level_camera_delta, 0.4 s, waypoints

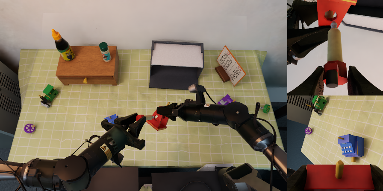R 66 615 218, -83 51 24, 56 77 30, 58. L -22 539 162, 61 40 69, -80 34 50, 22. Camera 861, -1 91 40, 100 1 0

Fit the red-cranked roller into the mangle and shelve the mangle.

R500500501500501499459 L508510502500501500478
